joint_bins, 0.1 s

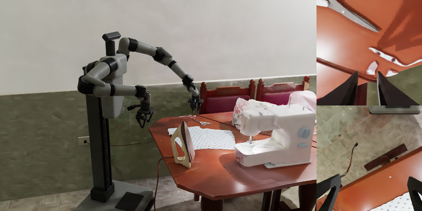R joints -19 80 -28 -140 -34 -47 -78, 294 -184 122, -2 0 -100, 0 100 0, 89. L joints -67 38 -85 -65 8 22 -53, 492 294 47, 2 7 -100, -100 -8 -2, 26. Camera 905 -1661 818, -32 88 -34, 94 34 0

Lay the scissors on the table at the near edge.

128 128 128 128 128 128 128 252 129 127 132 128 136 140 130 77
